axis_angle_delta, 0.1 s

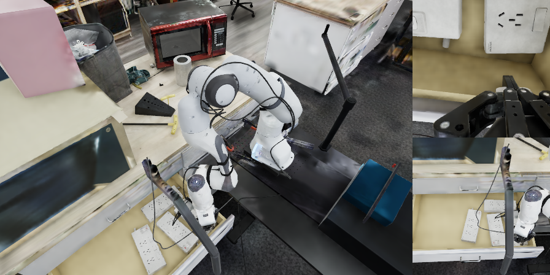R 436 53 -217, -4 22 -97, -99 -15 0, 0. Camera 760 334 921, -47 -46 -76, -70 71 0

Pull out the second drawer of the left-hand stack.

position: 0.2 -0.3 2.9; rotation: 0.04 -0.93 0.36 0.9; gripper: 0.0
